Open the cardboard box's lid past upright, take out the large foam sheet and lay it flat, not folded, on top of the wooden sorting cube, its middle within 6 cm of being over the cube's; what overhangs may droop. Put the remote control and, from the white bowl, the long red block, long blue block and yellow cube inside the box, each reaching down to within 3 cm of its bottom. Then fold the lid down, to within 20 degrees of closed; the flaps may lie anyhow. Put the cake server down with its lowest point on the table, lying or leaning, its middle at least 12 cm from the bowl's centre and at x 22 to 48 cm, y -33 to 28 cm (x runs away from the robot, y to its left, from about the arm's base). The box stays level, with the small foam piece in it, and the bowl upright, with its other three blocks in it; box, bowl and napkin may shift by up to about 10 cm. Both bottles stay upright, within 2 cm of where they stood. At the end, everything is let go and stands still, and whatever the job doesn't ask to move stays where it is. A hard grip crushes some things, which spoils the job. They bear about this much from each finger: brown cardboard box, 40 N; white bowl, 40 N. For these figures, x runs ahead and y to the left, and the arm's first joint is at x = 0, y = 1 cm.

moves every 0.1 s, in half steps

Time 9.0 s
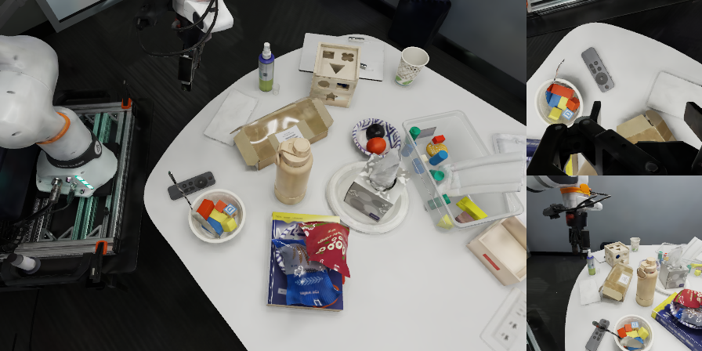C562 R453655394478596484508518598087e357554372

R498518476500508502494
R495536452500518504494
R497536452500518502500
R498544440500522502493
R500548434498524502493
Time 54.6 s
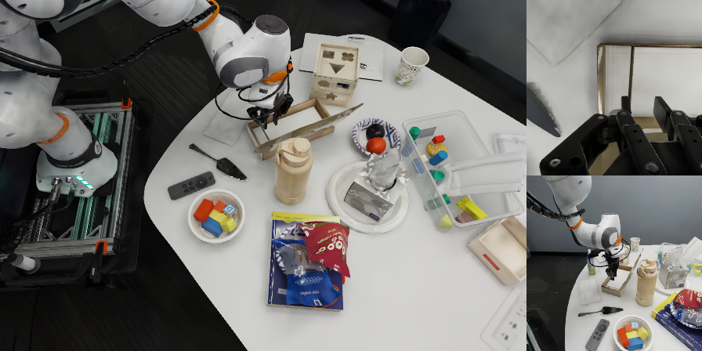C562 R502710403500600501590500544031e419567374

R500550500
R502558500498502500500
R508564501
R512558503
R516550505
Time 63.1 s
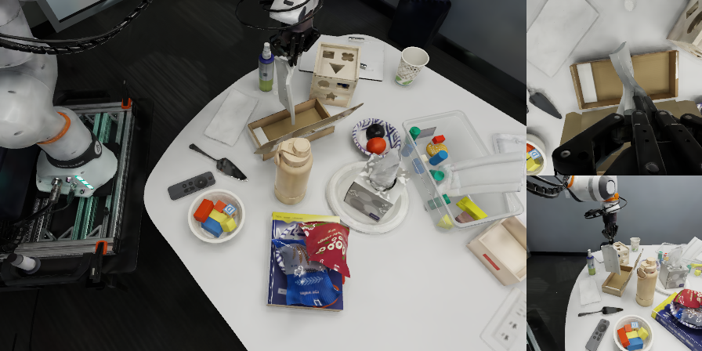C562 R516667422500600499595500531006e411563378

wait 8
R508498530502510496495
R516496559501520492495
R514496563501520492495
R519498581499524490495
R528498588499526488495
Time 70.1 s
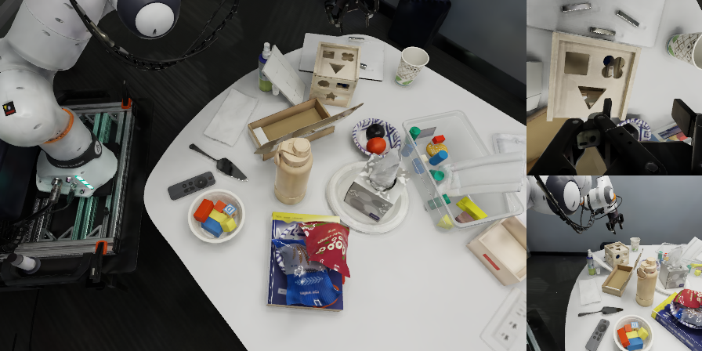C562 R563669459532595500595468501067e438596399

R478504493
R484498495
R488500495
R492506497
R496510498
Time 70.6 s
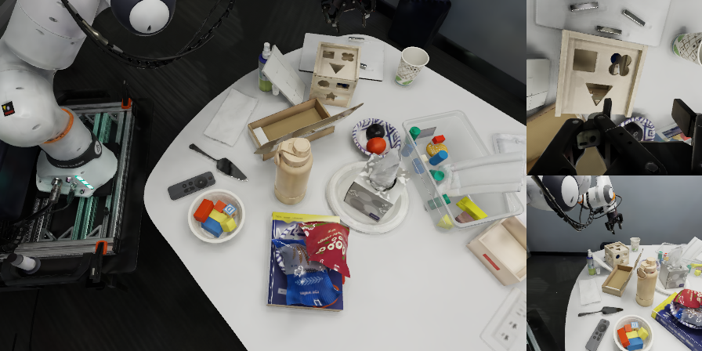C562 R560668458530595500595470501067e437593398

R502510500
R504506502
R506502502
R506498500
R506498500
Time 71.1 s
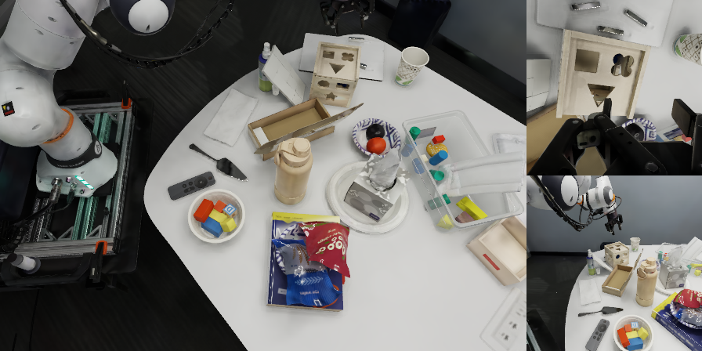C562 R560670458530595500595470502067e437593397

R506498500
R504498502
R504500502
R504500502
R504500502
R504500502
R504500502
R502500502500500500500e502504502
R496500502496492500500e498498500
R486500503490480499500e492488499
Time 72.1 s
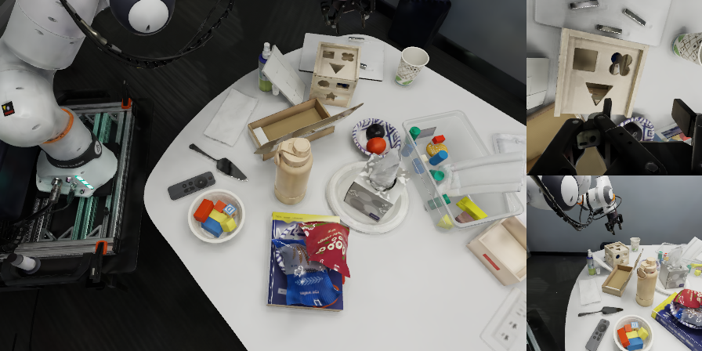C562 R561669458531595500595469503067e437592397

R474500502482466497500e484474497
R458498503474450498500e474460494
R440498500466436498500e461442490
R422494497460424497500e449426485
R405492494454414497500e439414480
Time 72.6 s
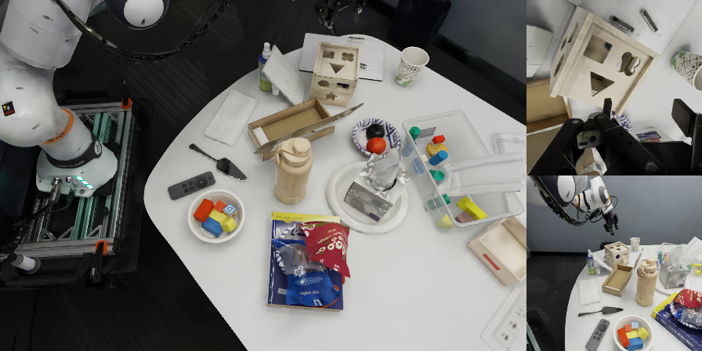C562 R556669460536593494587469539067e434588397

R389492489448406497500e428406475
R375494484444398500500e420402471
R364496481440392500500e412400468
R356500473436388502500e404402466
R348504468432386502500e400404464
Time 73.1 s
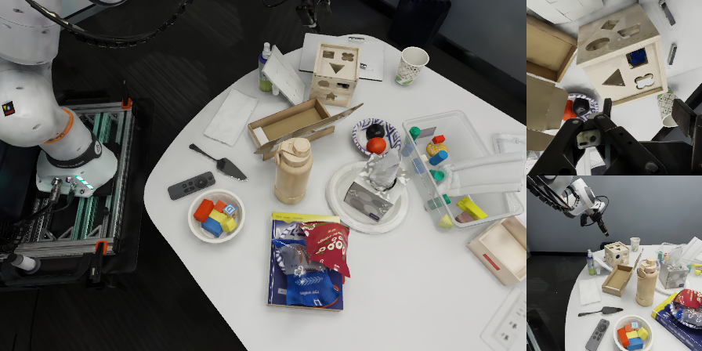C562 R539668462544589488543491590067e424576395

R341508462430386502500e395410463
R339510458430386502500e391414459
R339514452430388502500e391422459
R342516446430392504500e391428459
R346520442432398504500e393436459
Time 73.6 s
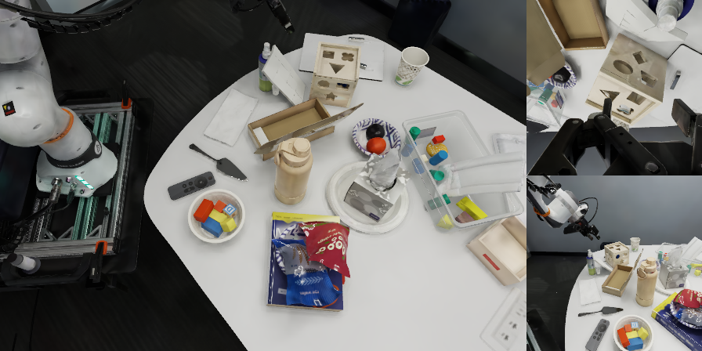C562 R517671461553583485482528594067e411565391

R356520439436404504500e397446460
R368520440442414504500e403454462
R382518439448424503500e412460466
R400516444454436503500e422468469
R419512451464450502500e436474474
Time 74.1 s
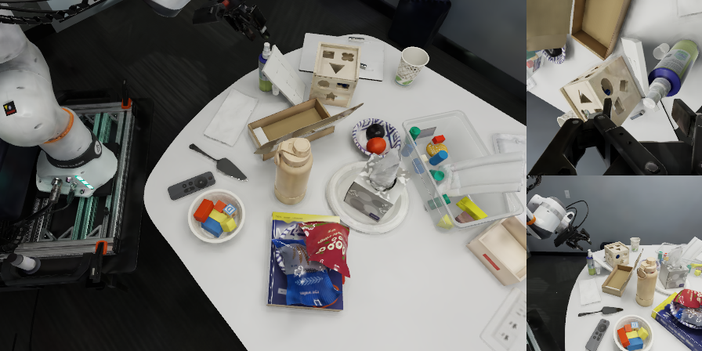C562 R495676455560579487438556555067e398558386

R441506460474466502500e450482477
R464500468484478501500e463486482
R478496473490488501500
R487496479494492502500
R489498481496494502500
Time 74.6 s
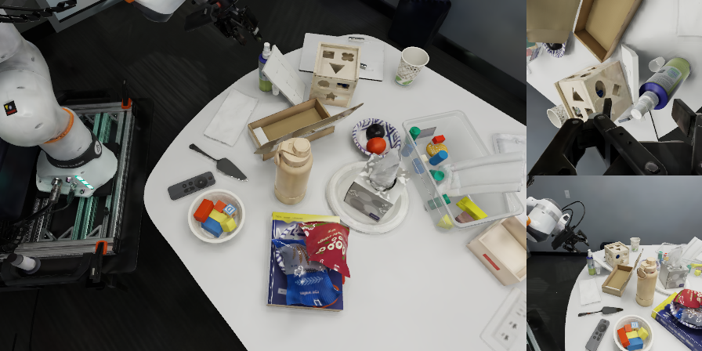C562 R490676452561578487433560544067e394557385

R489500481496496502500
R489500481
R489498483
R493498486
R495498492
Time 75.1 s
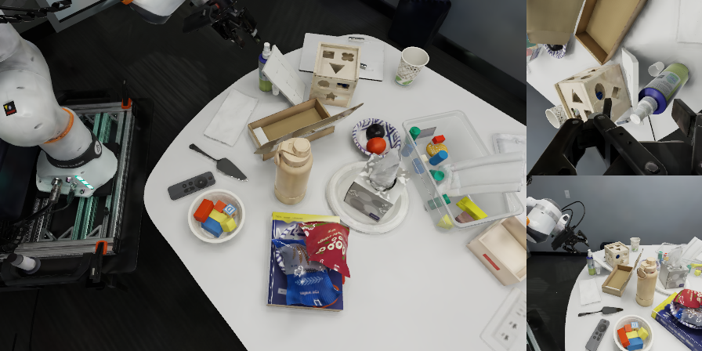C562 R489676450561578487432560542067e392556384

R498500496
hold
hold
hold
hold
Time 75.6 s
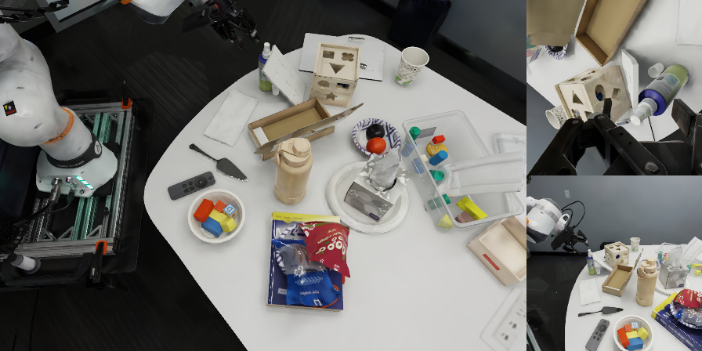C562 R488676450561578487432560542067e391556383

hold
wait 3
R502502504
R516524499500498500482
R532548494500498500482
R548568491500498500465
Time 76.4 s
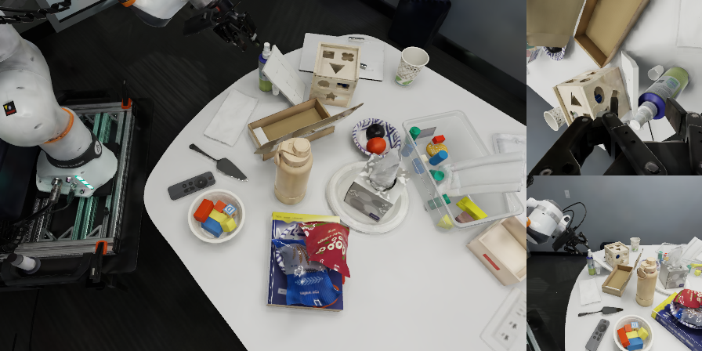C562 R490679448560579486431560541050e393557384

R556580492502500498475
R548564501504502498483
R547556507504502498493
R543546511
R537530512
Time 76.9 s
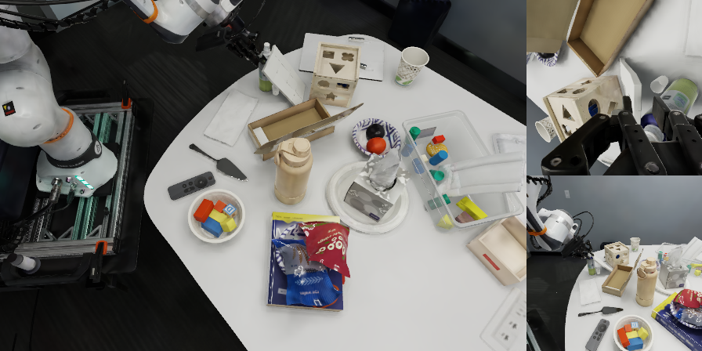C562 R496690446559579486430559541028e404561387

R535528512504500496500
R533526510504500496500
R533526508504502496500
R527520508506502496500
R525520508506502496500
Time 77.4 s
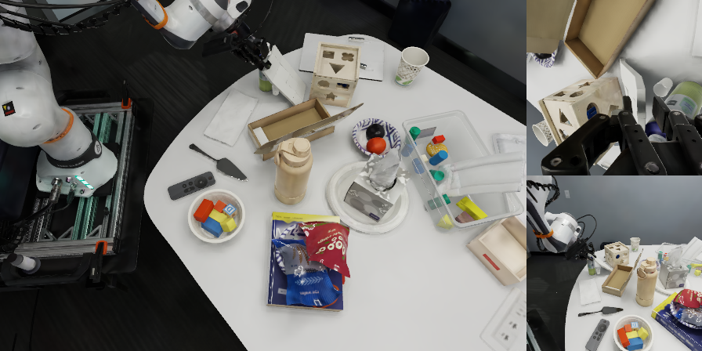C562 R499694445559579486430559541028e408563388

R525518508504500496500
R525518508
R525518508
R525518508504502496500
R521514509506502496500
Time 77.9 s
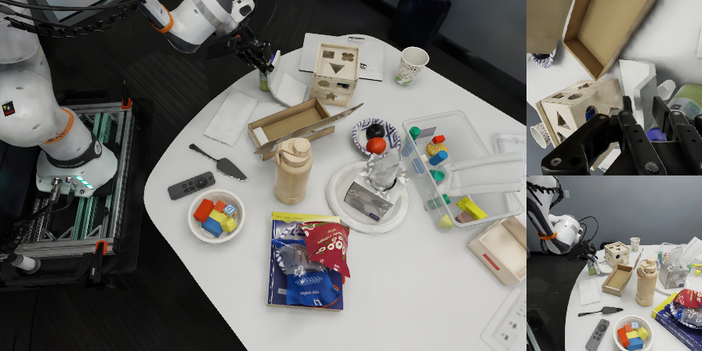C562 R502696445559579486430559540028e411565389

R519510511506502496500
R515506511504500496480
R513502511504500496480
R513502509504500496475
R513502509504500496485
